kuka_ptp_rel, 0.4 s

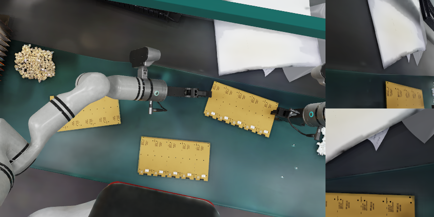R joints 27 97 -76 -69 -134 -98 184, 334 -314 34, 5 22 -97, -13 -97 -23, 0. L joints -30 -116 114 64 94 43 -184, 356 -84 58, 22 -82 -53, -9 -56 83, 36. Camera 161 -8 849, 16 3 -99, 19 -98 0

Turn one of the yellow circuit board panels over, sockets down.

R: PTP_REL {A1 1.13, A2 -0.14, A3 -0.33, A4 1.93, A5 -0.07, A6 -0.06, A7 0.11}
L: PTP_REL {A1 -0.94, A2 -0.60, A3 -0.67, A4 -2.13, A5 -1.43, A6 0.69, A7 1.45}
L: GRIP(35.1)
